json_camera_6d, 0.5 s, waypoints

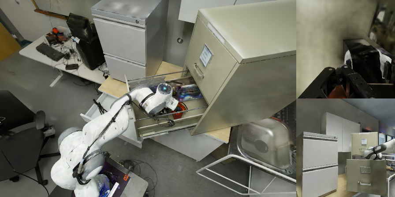R 98 75 1052, 6 35 94, -24 -90 35, 42. Camera 1116, 0 -57 -82
{"arm": {"position": [0.098, 0.075, 1.052], "rotation": [-0.968, 0.249, -0.028, -0.242, -0.904, 0.353], "gripper": 0.042}}

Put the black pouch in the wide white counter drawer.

{"arm": {"position": [0.090, 0.066, 1.039], "rotation": [-0.972, 0.231, -0.036, -0.229, -0.912, 0.340], "gripper": 0.002}}
